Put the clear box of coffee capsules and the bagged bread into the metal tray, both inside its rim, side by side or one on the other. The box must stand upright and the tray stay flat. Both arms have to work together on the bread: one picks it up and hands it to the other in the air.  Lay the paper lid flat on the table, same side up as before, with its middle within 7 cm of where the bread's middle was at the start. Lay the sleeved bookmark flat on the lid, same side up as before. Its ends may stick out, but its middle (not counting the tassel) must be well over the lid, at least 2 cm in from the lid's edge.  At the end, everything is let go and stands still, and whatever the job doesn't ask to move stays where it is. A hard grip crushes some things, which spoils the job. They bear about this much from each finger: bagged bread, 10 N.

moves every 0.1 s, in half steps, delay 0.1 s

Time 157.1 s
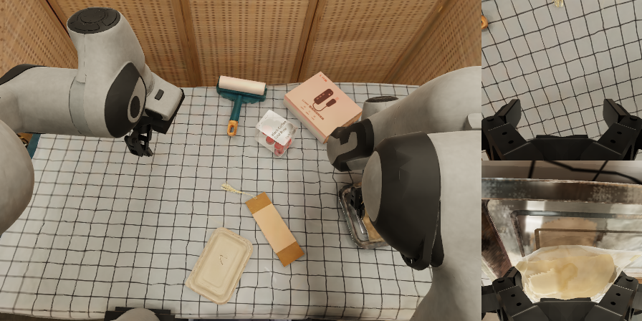C566 R596706302517579441597497524078e557562271 L451657336500600499467500406085e441543228

R478506520510506507500
R478506520510506507500
R482504517510504507500
R487502511506502506500
R492498507
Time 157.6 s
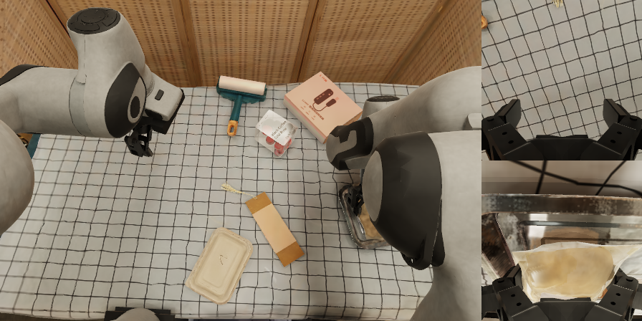C566 R594707303514581443598499522078e557562271 L451657336500600499467499406085e441543228

R496496503
R497494501
R498494499
R498494499
R498494499
R499494497
R499496497
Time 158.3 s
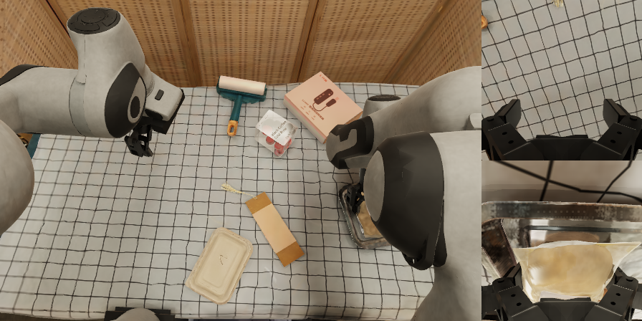C566 R593707304513582444598500522078e558562271 L451657336500600499467499406085e441543228

R500496496
R500498496
R499500493
R499500493
R499500493
R500500496
hold
